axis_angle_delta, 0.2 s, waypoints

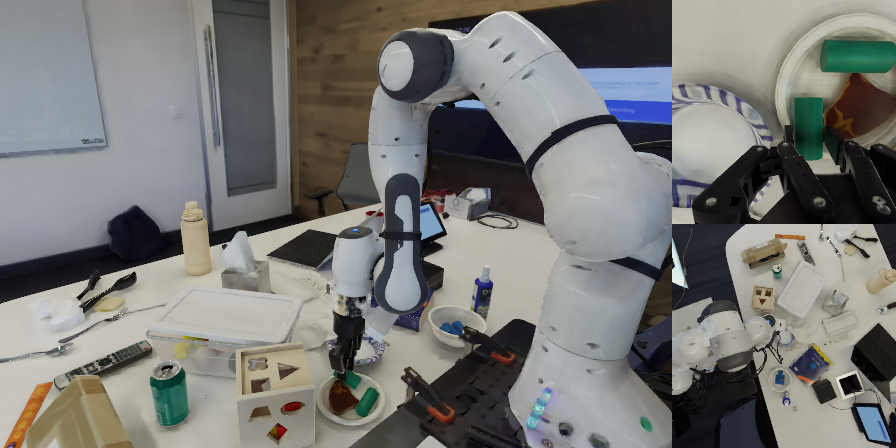R 411 46 38, -1 2 -100, -35 94 2, 37. Camera -98 565 661, 69 -64 -34, -67 -74 2

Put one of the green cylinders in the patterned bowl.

position: 0.1 0.1 -0.4; rotation: 0.51 0.69 -0.52 0.1; gripper: 3.6
